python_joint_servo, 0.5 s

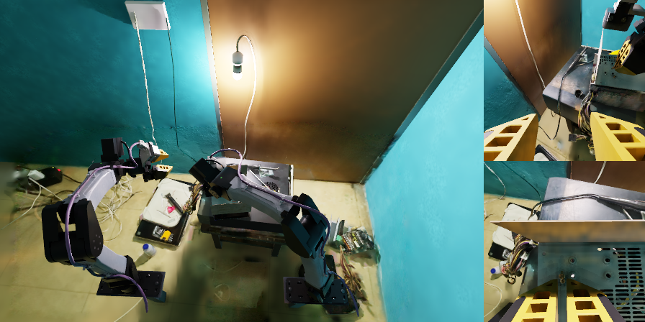R joints 54 114 95 -47 22 42, 323 38 123, 52 9 -85, 14 -99 -1, 4. L joints 9 91 58 -19 65 52, 372 222 184, 42 -85 -33, -91 -42 -6, 45. Camera -128 -43 961, 56 0 -83, 3 -100 2
right.servo_j([0.951, 1.994, 1.660, -0.822, 0.388, 0.733])
right.gripper.move(0.004)
left.servo_j([0.166, 1.580, 1.014, -0.329, 1.131, 0.910])
left.gripper.move(0.045)

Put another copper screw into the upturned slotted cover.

right.servo_j([0.951, 2.017, 1.633, -0.754, 0.435, 0.737])
right.gripper.move(0.017)
